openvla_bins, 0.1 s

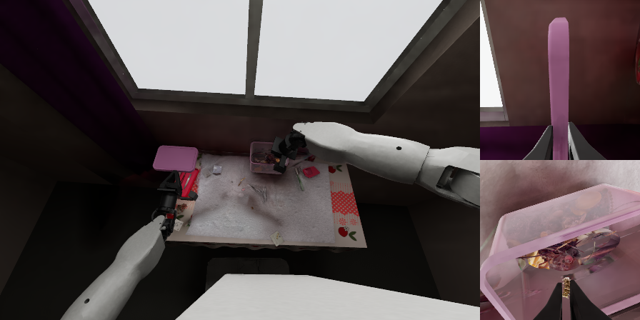R 161 -19 854, -21 32 92, -92 -38 -8, 6. L -263 56 794, 7 -88 47, -1 47 88, 12. Base. Head 0 62. Camera 878, 1 -47 -89

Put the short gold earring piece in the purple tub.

128 114 131 131 127 122 11 128 128 128 128 128 128 0 128 128 128 128 128
